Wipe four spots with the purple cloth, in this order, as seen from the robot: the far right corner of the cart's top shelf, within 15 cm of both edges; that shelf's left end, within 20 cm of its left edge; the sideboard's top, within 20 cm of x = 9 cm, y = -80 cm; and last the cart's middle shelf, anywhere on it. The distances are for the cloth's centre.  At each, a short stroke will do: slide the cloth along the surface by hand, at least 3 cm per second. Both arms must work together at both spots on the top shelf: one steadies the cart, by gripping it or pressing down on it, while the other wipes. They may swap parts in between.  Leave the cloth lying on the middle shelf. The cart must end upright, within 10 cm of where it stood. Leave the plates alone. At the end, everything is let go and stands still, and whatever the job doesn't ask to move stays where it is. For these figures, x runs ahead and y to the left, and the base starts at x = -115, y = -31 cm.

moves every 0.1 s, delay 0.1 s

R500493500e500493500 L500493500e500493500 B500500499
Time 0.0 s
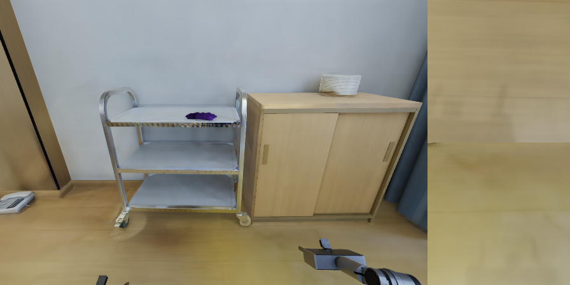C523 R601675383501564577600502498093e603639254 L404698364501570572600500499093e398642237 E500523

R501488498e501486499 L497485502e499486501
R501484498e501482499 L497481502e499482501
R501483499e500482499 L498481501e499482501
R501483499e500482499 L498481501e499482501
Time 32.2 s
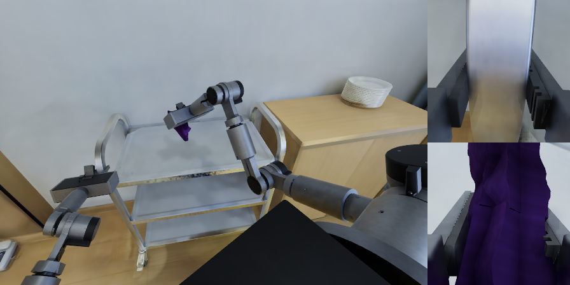C538 R465602414451564559577500564028e536607339 L393630377480535592598500521025e419615237 E463538

R568480523499507499490
R568481523499507499490
R568481522499507499490
R569481522498508499490
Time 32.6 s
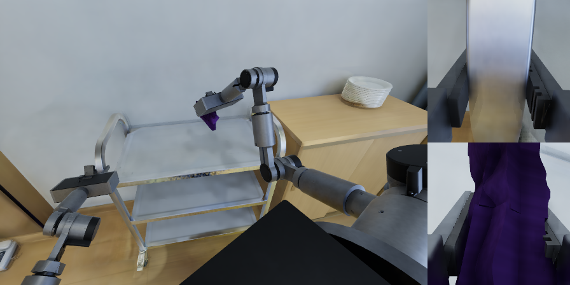C538 R493596423458567562583500556028e547604348 L393630377481535592598500521025e419615237 E463538

R569482522499508499490e525486518
R570483521499508499490
R571486520499509500490
R571487519500510500490
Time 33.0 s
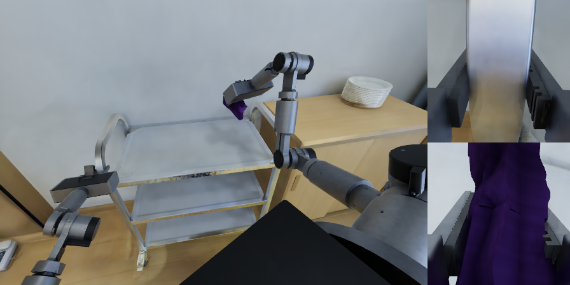C538 R523589431467569565589500546028e558600355 L393630377481535592598500521025e419615237 E463538

R572489518502514500490
R573491518504518500490
R573494517505519500490
R573496515505519501490
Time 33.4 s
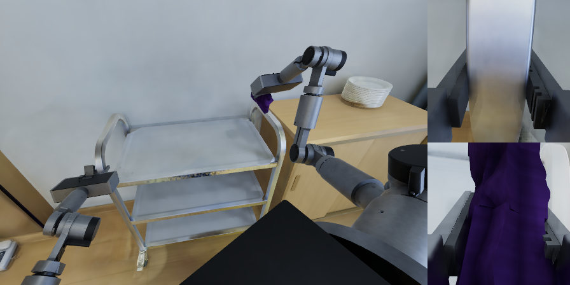C538 R553585438481567572596498527028e571598358 L393630377481535592598500521025e419615237 E463538

R573497514505519501490
R574498514505519500490
R574499514504519500490e533504493
R574499514504519500490e532503493
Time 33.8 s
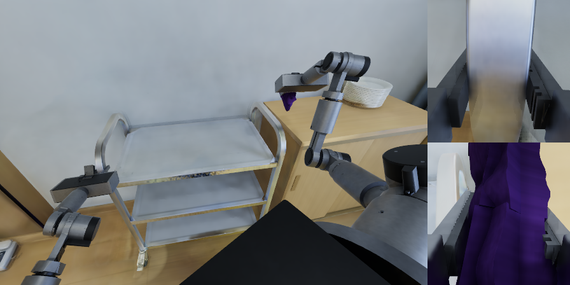C538 R583585444502562579600499499027e583601356 L393630377481535592598500521025e419615237 E463538

R571504513505521500490
R567509513506522500490
R554514511503514500490
R541517510501506500490
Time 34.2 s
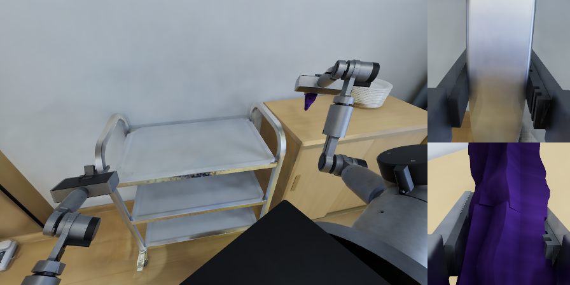C538 R612588449525557579595500470027e592604352 L393630377481535592598500521025e419615237 E463538

R536520509500503500490
R533524509499503500490
R530528510
R527530510499502501490
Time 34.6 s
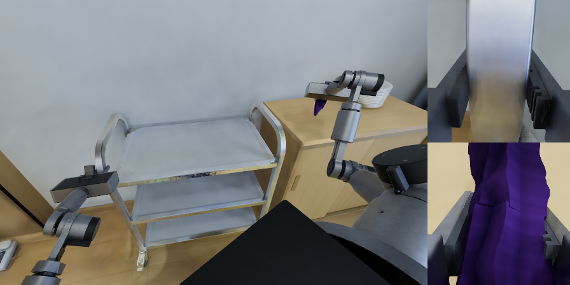C538 R627598453529557577594500465027e598606348 L393630377481535592598500521025e419615237 E463538

R526531509
R526531509499502500490
R524530507499503500490
R522528506
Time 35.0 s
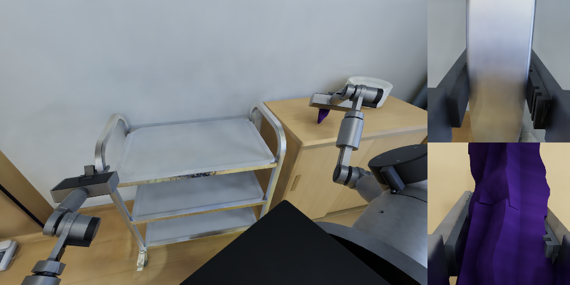C538 R638611457531559575593500462027e602609344 L393630377481535592598500521025e419615237 E463538

R513519493
R504510481500499500490
R498505474500497500490
R496503470500497500490
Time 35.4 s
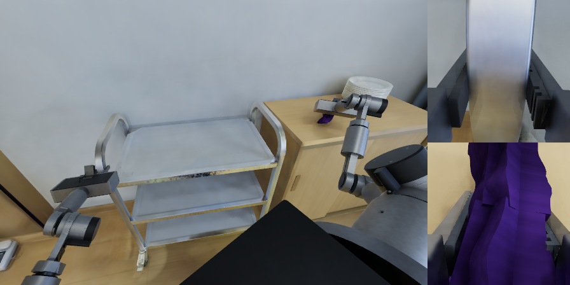C538 R644616453531557576592501462027e604613338 L393630377481535592598500521025e419615237 E463538

R495503469500497499490
R494503470500497499490
R495503472
R496503475500498500490
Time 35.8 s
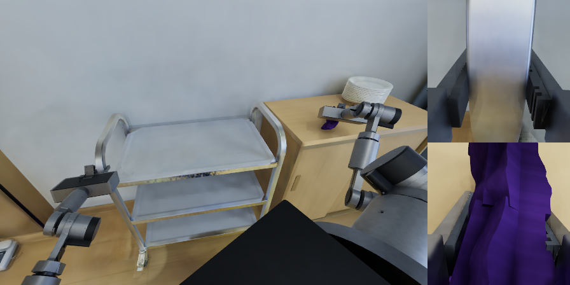C538 R642616441529556578594501465027e606619329 L393630377481535592598500521025e419615237 E463538

R497502486
R499503495
R499502499
hold
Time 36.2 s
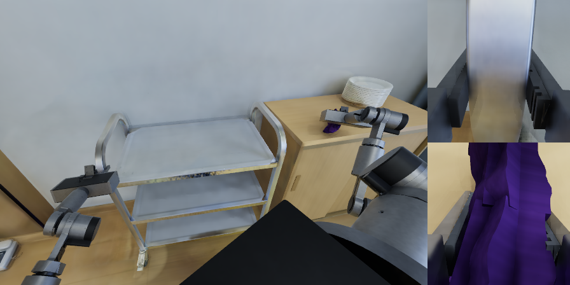C538 R641616436528555579594501466027e607621325 L394630377481535592598500520025e419615237 E463538

hold
R496494493
R491488486499498500490
R484475474500496500490
R479463465501496500490
R477461456500495499490
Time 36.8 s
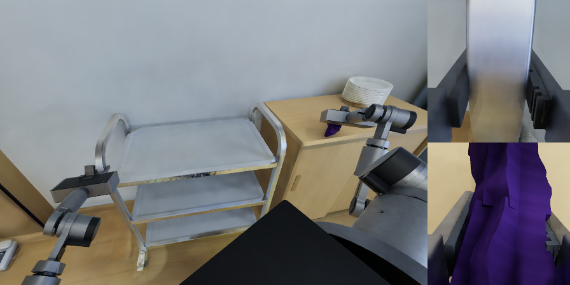C538 R635611428524558578595501470027e608621324 L394630377481535592598500520025e419615237 E463538

R476463450500495500490
R480476442496491501490
R483489437491486501490
R484502438490486501490
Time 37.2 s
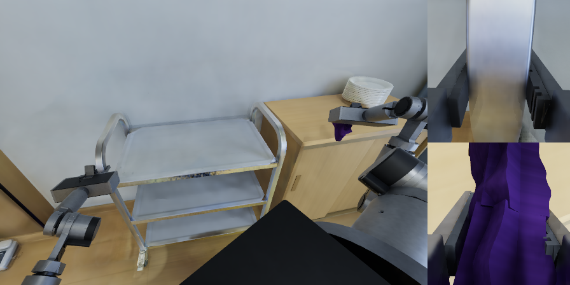C538 R625599405514562577598500482027e613618324 L394630377481535592598500520025e419615237 E463538

R484511439490487501490
R478526451492486500490
R472536462494486500490e488524467
R465547474496487500490e475534454
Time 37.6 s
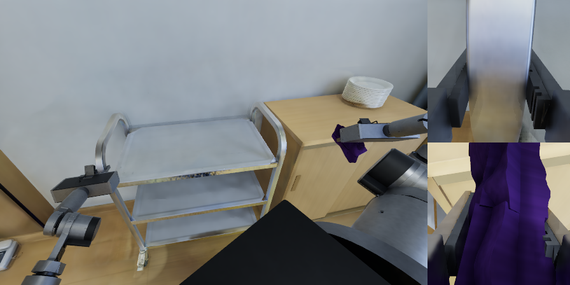C538 R617607382498571570600500503027e614619319 L394630377481535592598500520025e419615237 E463538

R463554482497487500490
R461556485498488500490
R461556486498489500490
R461556486497489500490
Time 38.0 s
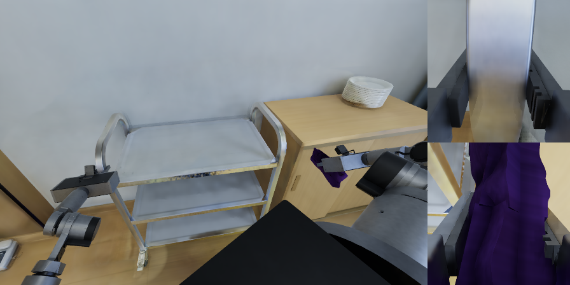C538 R601629375486574565597499522027e599632297 L394630377481535592598500520025e419615237 E463538

R461556485497489501490
R461555487498488501490e465500444
R460555489497487500490e473495453
R460555494501492501490
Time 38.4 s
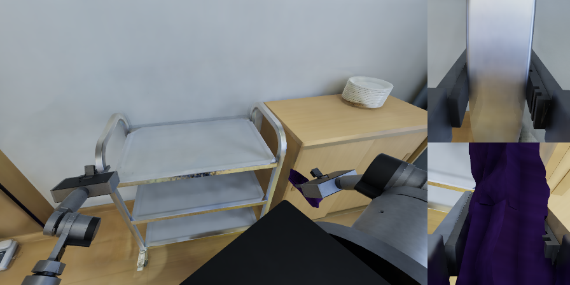C538 R585653370475577559592499540027e580635274 L394630377481535592598500520025e419615237 E463538

R459554499505497503490
R457554503508501505490
R456552509510503506490
R456548516511504507490
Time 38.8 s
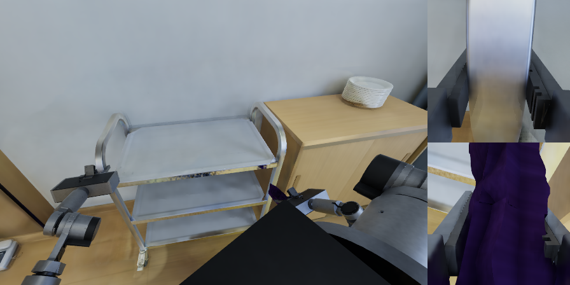C538 R568676370469570564590498545027e562631259 L394630377481535592598500520025e419615237 E463538

R456545521511504508490
R456534534508502506490
R457525544505500504490e494510531
R461511554504498502490e499513541
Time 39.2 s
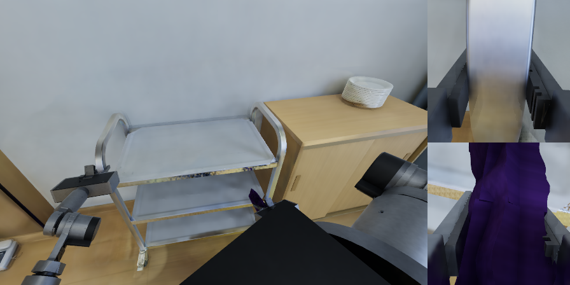C538 R548694381465559573591501542027e551628261 L394630377481535592598500520025e419615237 E463538

R464504558503497501490
R468501556503497500490
R472504549502498500490
R480512537
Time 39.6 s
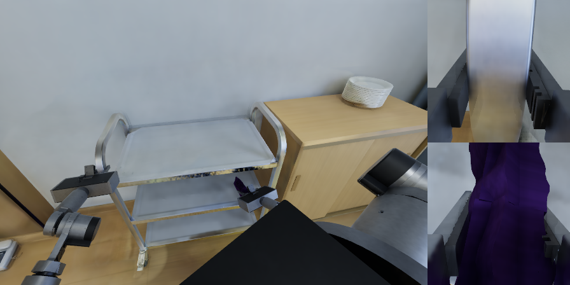C538 R533698403461555574589500546027e550633279 L394630377481535592598500520025e419615237 E463538

R486519528e506503531
R490524520e508502527
R492527516
R485521510500498501490
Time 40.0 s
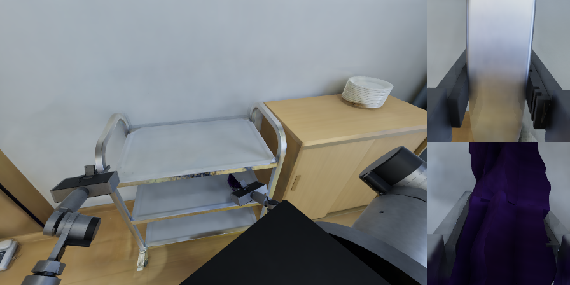C538 R527706415461554574588499547027e552634292 L394630377481535592598500520025e419615237 E463538

R479512506500497502490
R475505502501495501490
R472502499501494500490
R471502497500494500490
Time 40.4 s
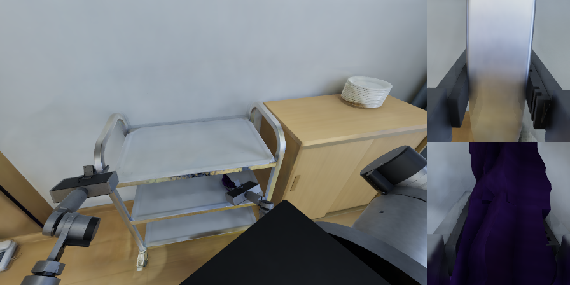C538 R519709419456552574586500552027e551633299 L393630377480535592598500521025e419615236 E463538

R471502496500494501490
R473503496500495500490
R477502497500496500490
R487502498
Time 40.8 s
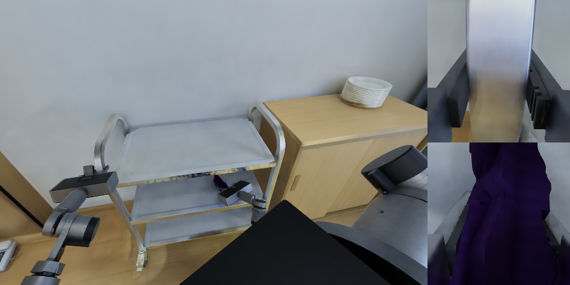C538 R507709418450551570581500558027e550632302 L393630377480535592598500521025e419615236 E463538

R496502498
R500502498
R500502499
R500502498
R500502498
R500502498
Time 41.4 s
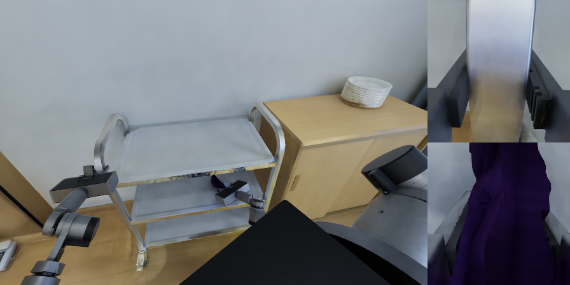C538 R504709418449550569580500560027e549632303 L393630377480535592598500521025e419615236 E463538

R500502499
R500502499
R500502498
R500502498
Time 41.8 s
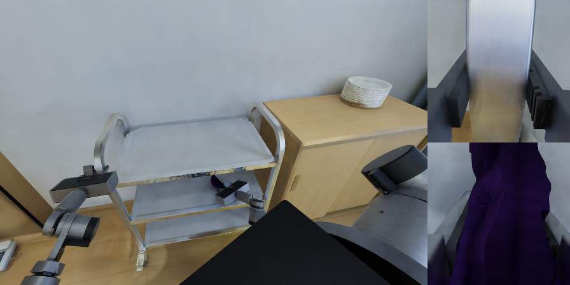C538 R504709418449550569580500560027e549632303 L393630377480535592598500521025e419615236 E463538

R501502499
R500502499
R500501499500500500540 L500500500500500500540
R501500498500500500540 L500500500500500500540
R501500498499500499540 L500500500500500500540
